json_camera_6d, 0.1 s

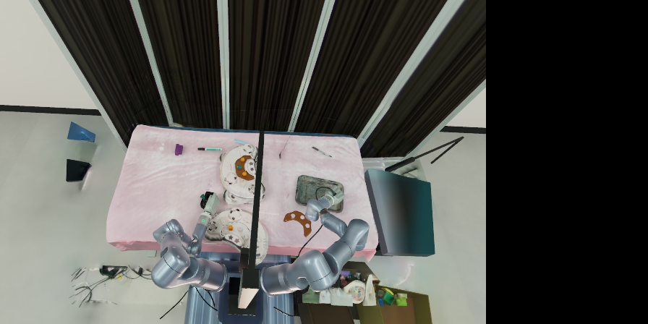R 432 182 1440, -33 11 94, 76 -55 34, 30, tips -20 94 119, -36 122 139, -40 79 98, -50 82 79, -68 78 74. L -207 193 1471, -59 -21 78, 71 -60 37, 17, tips -11 94 111, 6 114 138, 15 78 86, 28 81 72, 46 79 68. Camera 1382, 3 -51 -86
{"right": {"position": [0.432, 0.182, 1.440], "rotation": [-0.558, -0.824, -0.099, 0.760, -0.555, 0.339], "gripper": 0.030, "thumb": [-0.020, 0.094, 0.119], "index": [-0.036, 0.122, 0.139], "middle": [-0.040, 0.079, 0.098], "ring": [-0.050, 0.082, 0.079], "little": [-0.068, 0.078, 0.074]}, "left": {"position": [-0.207, 0.193, 1.471], "rotation": [-0.391, -0.774, -0.497, 0.710, -0.598, 0.373], "gripper": 0.017, "thumb": [-0.011, 0.094, 0.111], "index": [0.006, 0.114, 0.138], "middle": [0.015, 0.078, 0.086], "ring": [0.028, 0.081, 0.072], "little": [0.046, 0.079, 0.068]}}

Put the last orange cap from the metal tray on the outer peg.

{"right": {"position": [0.458, 0.174, 1.446], "rotation": [-0.469, -0.881, -0.068, 0.833, -0.466, 0.296], "gripper": 0.036, "thumb": [-0.020, 0.094, 0.119], "index": [-0.036, 0.122, 0.139], "middle": [-0.040, 0.079, 0.098], "ring": [-0.051, 0.082, 0.079], "little": [-0.068, 0.078, 0.074]}, "left": {"position": [-0.207, 0.193, 1.471], "rotation": [-0.391, -0.775, -0.497, 0.710, -0.597, 0.372], "gripper": 0.009, "thumb": [-0.011, 0.094, 0.111], "index": [0.006, 0.114, 0.138], "middle": [0.015, 0.078, 0.086], "ring": [0.028, 0.081, 0.072], "little": [0.046, 0.079, 0.068]}}
